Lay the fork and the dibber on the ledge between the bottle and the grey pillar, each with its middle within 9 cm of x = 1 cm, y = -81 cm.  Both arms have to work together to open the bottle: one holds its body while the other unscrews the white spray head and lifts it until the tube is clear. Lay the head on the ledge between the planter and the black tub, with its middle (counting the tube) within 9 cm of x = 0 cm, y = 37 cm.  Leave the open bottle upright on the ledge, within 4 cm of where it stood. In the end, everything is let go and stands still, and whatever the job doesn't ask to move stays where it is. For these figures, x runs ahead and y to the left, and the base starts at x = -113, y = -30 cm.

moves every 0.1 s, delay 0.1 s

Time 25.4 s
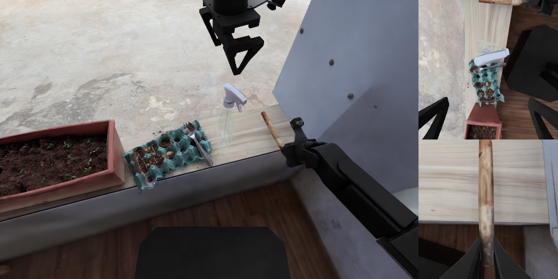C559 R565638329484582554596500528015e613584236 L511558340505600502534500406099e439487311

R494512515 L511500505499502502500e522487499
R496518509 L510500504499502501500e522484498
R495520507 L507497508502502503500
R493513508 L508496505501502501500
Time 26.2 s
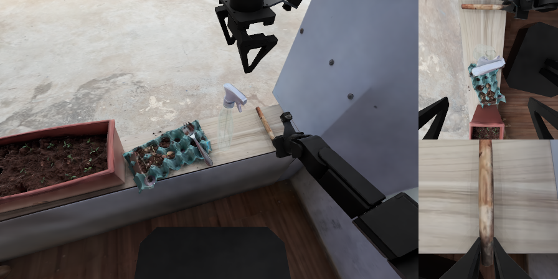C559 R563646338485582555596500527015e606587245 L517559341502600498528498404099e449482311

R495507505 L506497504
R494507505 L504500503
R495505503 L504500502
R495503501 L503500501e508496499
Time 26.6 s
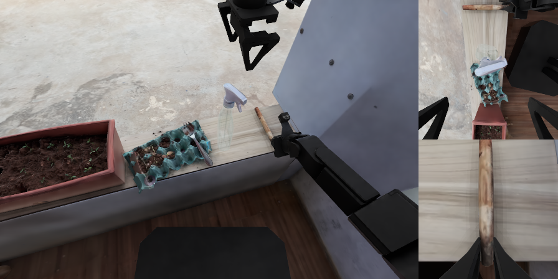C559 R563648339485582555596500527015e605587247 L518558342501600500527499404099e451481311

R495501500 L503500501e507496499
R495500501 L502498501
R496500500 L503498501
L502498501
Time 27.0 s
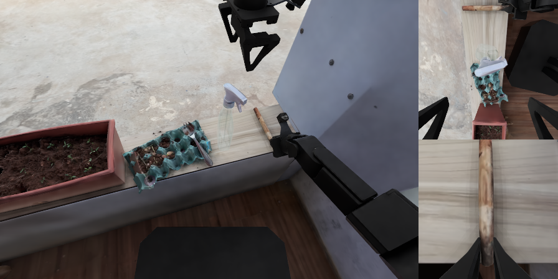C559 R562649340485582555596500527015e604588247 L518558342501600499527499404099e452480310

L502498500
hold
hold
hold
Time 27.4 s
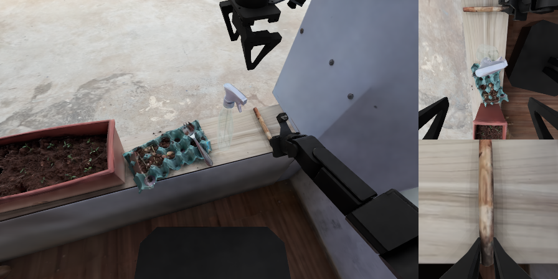C559 R562649340485582555596499527015e604588247 L518558343501600500526500404099e453480310

hold
R499500500500501501529
R499500499500501501529
R500499498500500501524
R501499498500500500506
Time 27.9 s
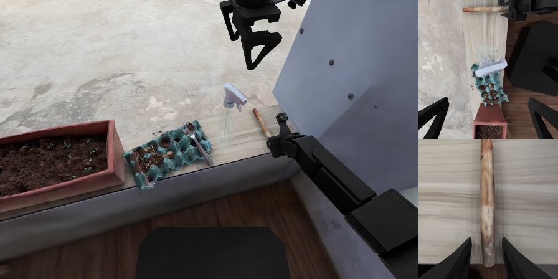C559 R561649340484582555596500527040e604588247 L518558343501600500526500404099e453480310

R503486491500499500500
R503472483500498500500
R491462472501495501500
R483460467502495501500
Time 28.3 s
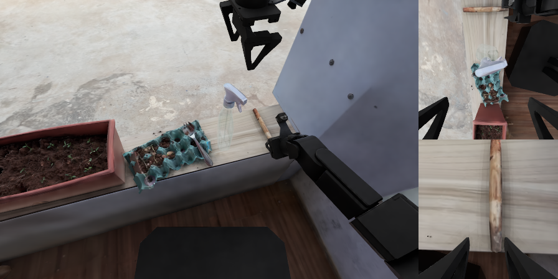C559 R559644335483583553595500530043e606587244 L518558343501600500526500404099e453480310

R470469470503495502500
R466479475502495502500
R468486477501495501500
R474491484501496502500
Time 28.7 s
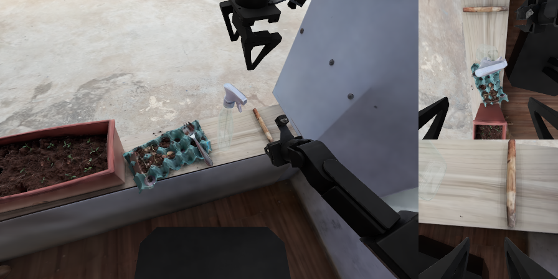C559 R552634325481582554594499534043e608587238 L518558343501600500526500404099e453480310

R472494483500497502500
R471494483499497501500
R459492479499495502500
R471494485500496502500
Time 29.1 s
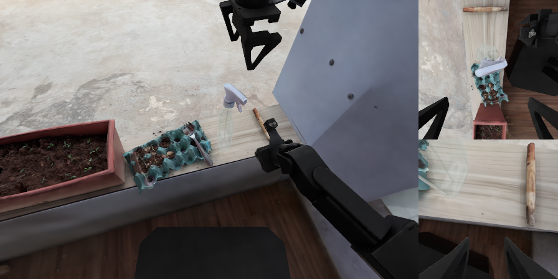C559 R542631320479582553593499538043e605590237 L518558343501600500526500404099e453480310

R472495488500497502500
R470496488500497501500
R458494487500496502500
R469494490500497502500e480511498
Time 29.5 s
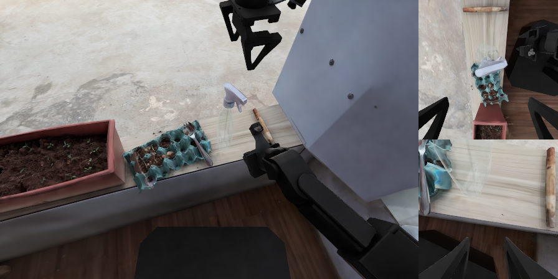C559 R532630316478582552591498541043e599593237 L518558343501600500526500404099e453480310

R472495494500497502500e481509499
R470497495500497501500
R465498494500497502500
R472500494499497501500
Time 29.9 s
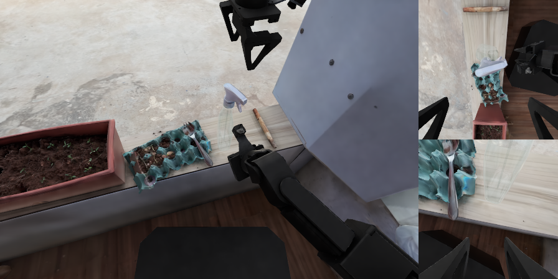C559 R519628314474581552589500545043e591597238 L518558343501600500526500404099e453480310

R482503501
R486505506500499499500
R485506505
R485505502
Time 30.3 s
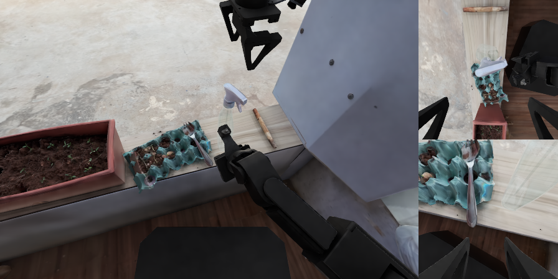C559 R511628314472581551588501548043e584599240 L518558343501600500526500404099e453480310

R489505502499499499500
R492504503
R493503503
R493504502500499500500
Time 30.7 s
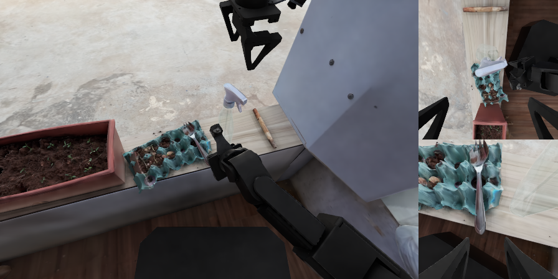C559 R506629315471581551587501549043e581600242 L518558343501600500526500404099e453480310

R492504501
R494504501
R495503501
R497502500
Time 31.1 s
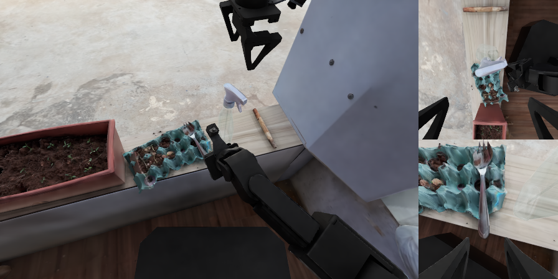C559 R504629315471581550587501549043e579600243 L518558343501600500526500404099e453480310

R501503500
R501503500
R501502500
R501503500
R501502501
hold
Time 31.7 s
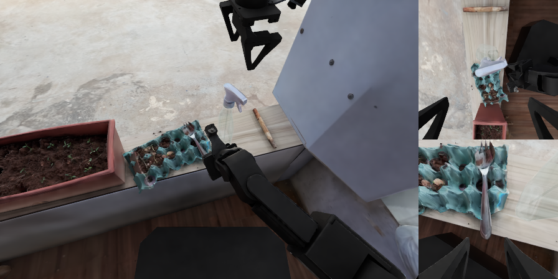C559 R503630315471582550587501549043e578600244 L518558343501600500526500404099e453480310

hold
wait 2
R498512503500497499500
R495522505500496499500
R498521503498498498500
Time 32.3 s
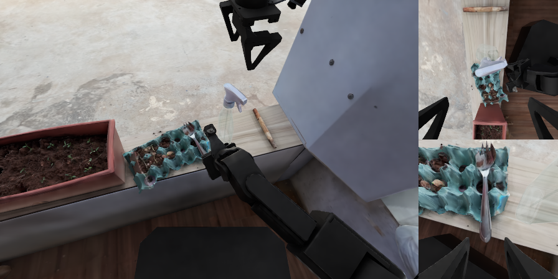C559 R503632317470581551586499551043e578600244 L518558343501600500526500404099e453480310

R499519501497499499500
R495515502
R495515502
R495513500
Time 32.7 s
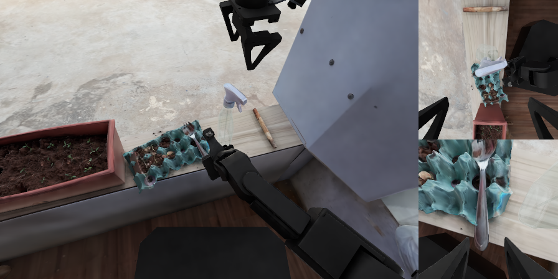C559 R503639318471582550585498552043e578600246 L518558343501600500526500404099e453480310

R495510500
R495508501
R495507501
R494507500
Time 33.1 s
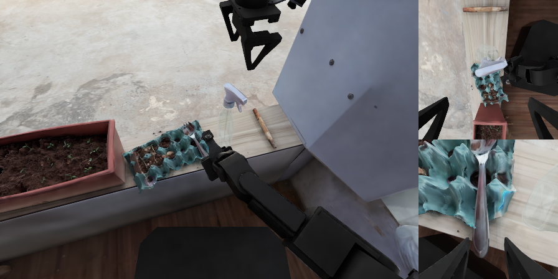C559 R502643319471582550585498553043e577600246 L518558343501600500526500404099e453480310

R495508500
R496505500
R496502499
R496500499
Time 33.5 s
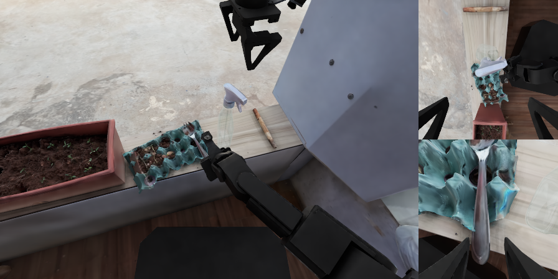C559 R502645319471582549585498553043e576600247 L518558343501600500526500404099e453480310

R496500499
R496500499
R496499498
R497499499
hold
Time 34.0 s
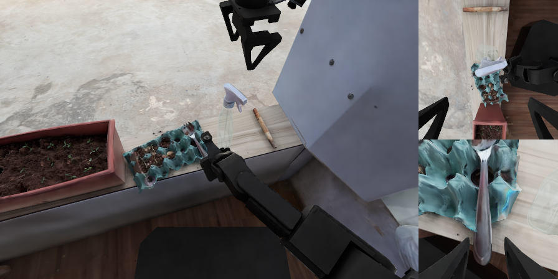C559 R501645319471582549585499553043e575600247 L518558343501600500526500404099e453480310

hold
hold
R499500500500500500460
R499500500500500500460
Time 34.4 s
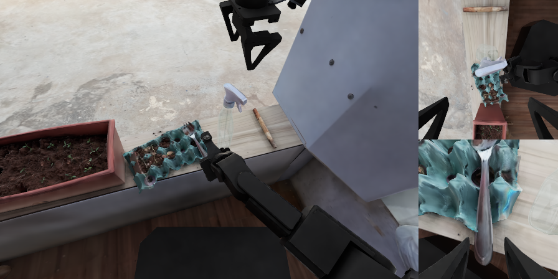C559 R501645319471582549585499553036e575600247 L518558343501600500526500404099e453480310

R500500500500500500471
R500500500500500500480
R500500500500500500480
R500500500500500500480
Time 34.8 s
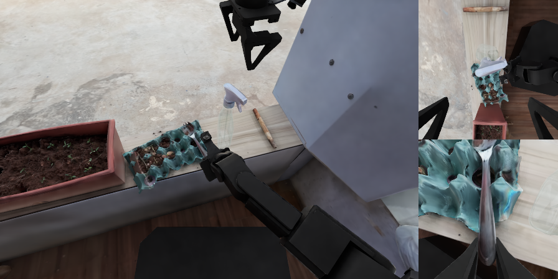C559 R501645319470582549585500553020e575600247 L518558343501600500526500404099e453480310

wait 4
R503486495 L500511500499507500500
R505472489 L500523500499513500500
R503471491 L499524502500509501500
R510477483 L498528499498507501500
R517483473501501499490 L499526499499510500500
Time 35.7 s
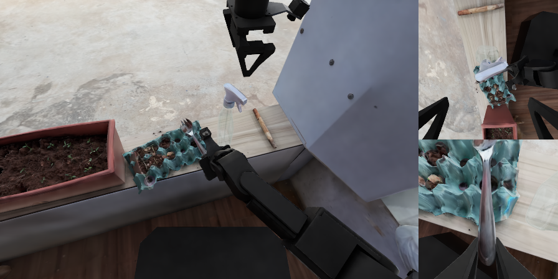C559 R500636316469582548585501553020e577600245 L518562342501600500512500401099e454482311

R519481466501502500490 L499528500499510500500
R510485478 L499523499498506501500
R510488479 L499522499498506501500e499523507
R516493473501502499490 L500523500499509500500e498525507
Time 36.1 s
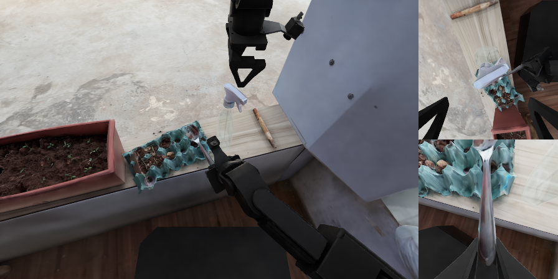C559 R505632307470582548586501551020e582600237 L518569342499600501498501400099e455487313

R522495464 L502528497497509498500
R514498470 L500519500498505499500
R518495479501502500490e515495474 L501509501499512499500
R526494481502503500490 L502505500500521499500
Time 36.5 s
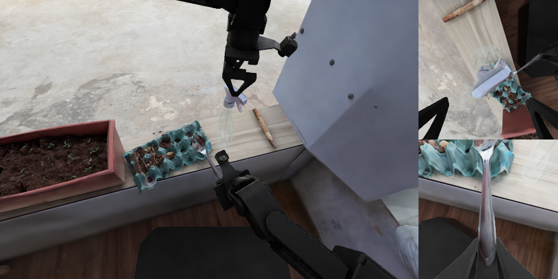C559 R511631295472583547587501550020e588599227 L517576342499600499483499401099e455493315

R533496473501504499490 L503505500499522499500e503516503
R528498481500503498490 L504505501499514499500e501516503
R528495494501503499490 L506506500498513498500
R535494502502503500490 L503505500499521499500
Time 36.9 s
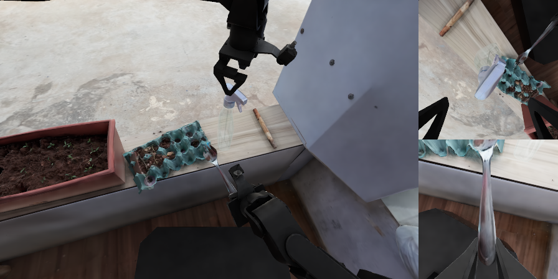C559 R519632287474584548588501547020e595595218 L517576342498600500456499410099e456496315

R545497500501504499490 L506503500498523498500
R536501497500503498490 L505505499498513498500
R529499502 L505506498498513498500
R532497509501503501490 L503505498498521499500
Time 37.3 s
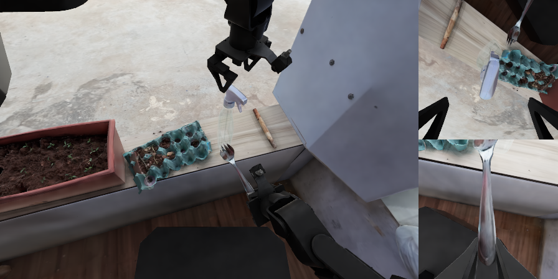C559 R531632287475584549590501544020e605590216 L516576343497600502431499427099e458499316

R545499512501504498490 L508505496496521497500
R535500508501503497490 L510505495496513496500
R530502510501503497490 L511505492495514495500
R531504514500503499490 L504504498498521498500e506483498
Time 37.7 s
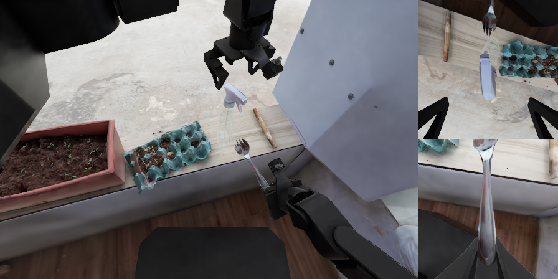C559 R543631291476583550591501541020e612584216 L516577343498600501415499448099e458507317

R540506520500504498490 L506496490497528499500
R537506517500503496490 L504495491501521501500
R525505525500504497490 L495500495503520505500
R516505533500505498490e494507514 L499505495499523500500e510472493
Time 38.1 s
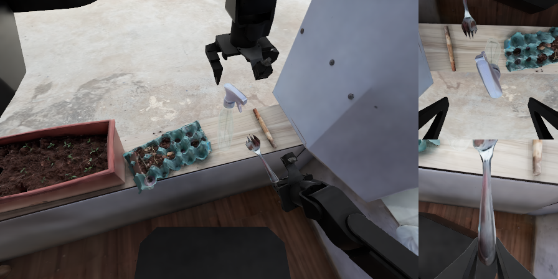C559 R552633295477584550592502539020e616581218 L519576343501600500403501475099e461496315

R519506542501506498490e491509519 L492503498502526504500e509472492
R513504529501505499490 L494499499502517503500
R507506526500504498490 L497504494499516502500
R500507531500504499490 L499505494498522501500
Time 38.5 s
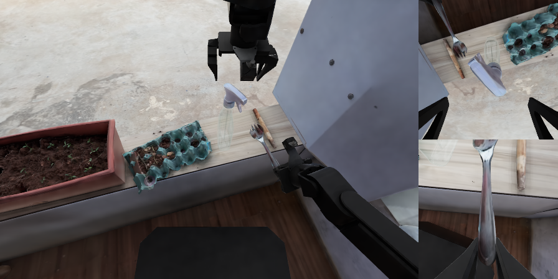C559 R555635307481584551594501535020e614584225 L518576343501600501400501504099e464488313

R495507541501504500490 L496501498501524502500
R498504529501503499490 L497500499501516501500e492502501
R498509524499503498490 L496502497499516501500e488507503
R494512526498503498490 L500505495497521498500
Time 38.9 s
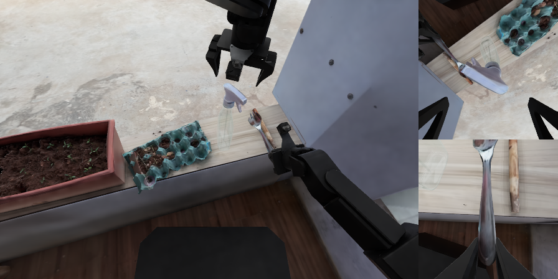C559 R554636320483583552595501530020e608588234 L518576343498600503406497534099e465485312

R492511534499503499490 L495507496498521500500
R495505528 L491507497499514501500
R502513517500502498490 L491504500499512501500e482512505
R502519510 L491502502499512501500e480514506
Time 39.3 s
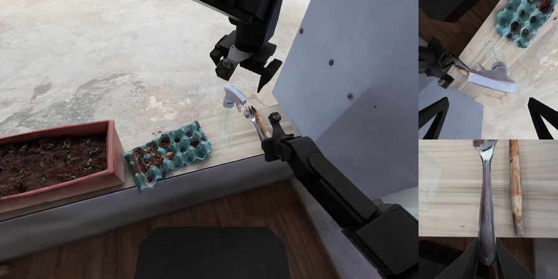C559 R550638331484584552596501527020e602590242 L519576342498600502419497559099e463486312

R500521507 L497505497496509497500
R500515509499501499490 L498507497498508498500
R502510509 L497505499499506499500
R502509506 L495505500499505500500e487514504
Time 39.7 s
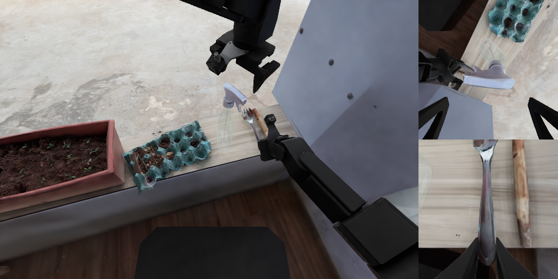C559 R549644333485585551596501526020e599591245 L519576342499600502429498571099e459488313

R501509504 L494505501499504500500e485515505
R501509504 L497507497496503497500
R501508505 L496506499498504499500
R501507506500501499490 L497504501499504499500
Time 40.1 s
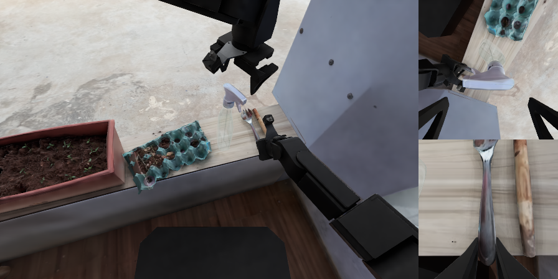C559 R549647335485585551596501526020e598592246 L518576342499600501435498576099e457490314

R502505504 L496504501
R501503502 L495504503e490511503
R502502501 L494504503e490511503
R502501501 L497505501498497498500
